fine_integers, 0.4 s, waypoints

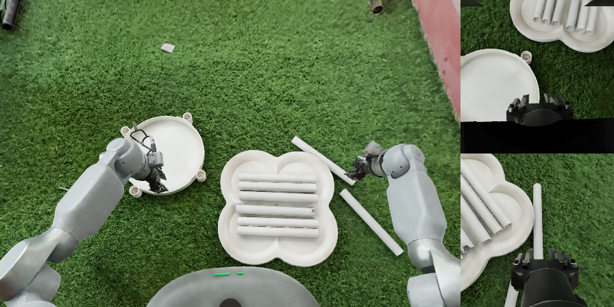R 547 -421 80, 26 15 -95, 75 -65 10, 40. L 491 230 91, 4 -19 -98, -98 -22 0, 40. Camera 147 -1 1211, 38 0 -92, 0 -100 -1
54713,-42146,7954,-27875,-13001,-4796,4019,49125,23049,9146,23462,-18792,2342,3976

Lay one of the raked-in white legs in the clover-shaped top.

54803,-41907,2019,-27932,-12907,-4818,5212,49126,23050,9146,23453,-18784,2355,4057
